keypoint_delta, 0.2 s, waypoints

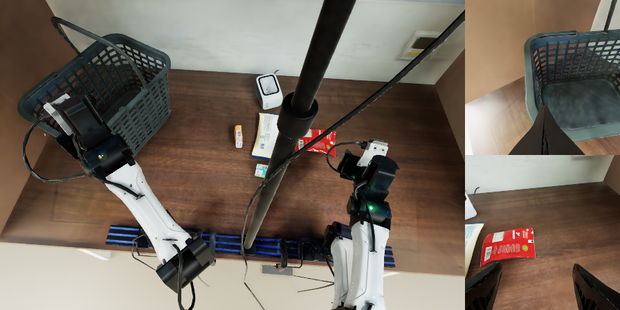R 384 715 409, 26 42 87, 96 1 -29, 65. L -385 556 393, -71 45 54, 60 0 80, 0. Camera 913, 1 87 50, 100 -1 0

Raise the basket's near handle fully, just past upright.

R500500500496500501504500499 L516535478502458525499458527
